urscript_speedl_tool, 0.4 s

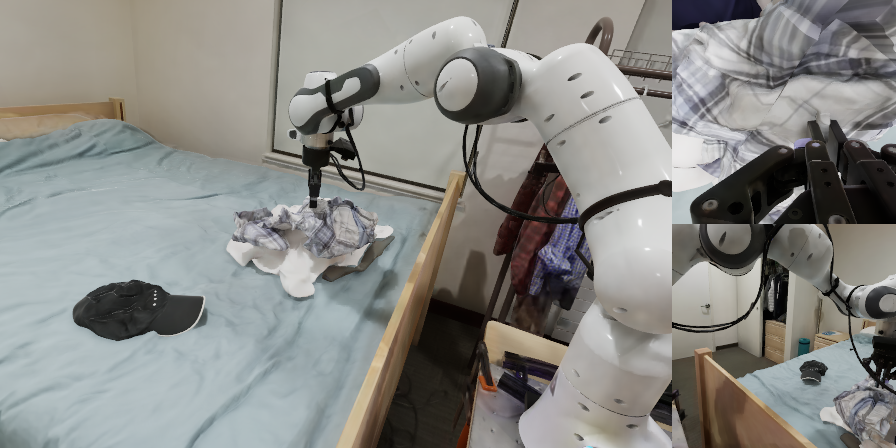R -21 385 986, 3 100 1, 7 1 -100, 10. Camera 695, 5 41 91, 99 -11 0

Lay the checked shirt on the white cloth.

speedl(in_tool([0.005, 0.005, 0.043, -0.01, 0.01, 0.00]), a=5)
rq_move(254)
